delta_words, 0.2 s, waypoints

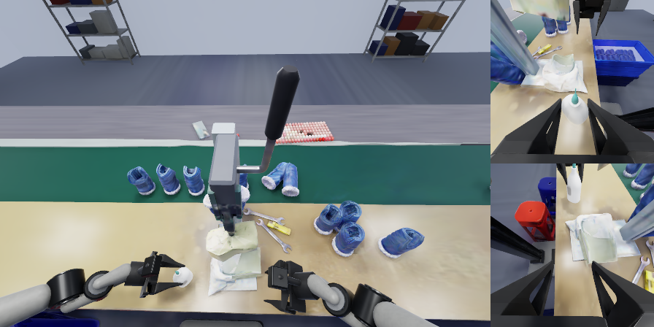R 56 621 85, -75 66 8, 10 0 99, 63. L -201 627 115, 86 50 6, 7 1 -100, 42. Camera 739, -1 76 65, 100 2 0

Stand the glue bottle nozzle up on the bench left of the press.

R right 28 up 2 away 3 tipnear 1 cw 1 tipright 2 open 2 L left 7 up 1 away 24 tipnear 1 ccw 1 tipright 1 close 42
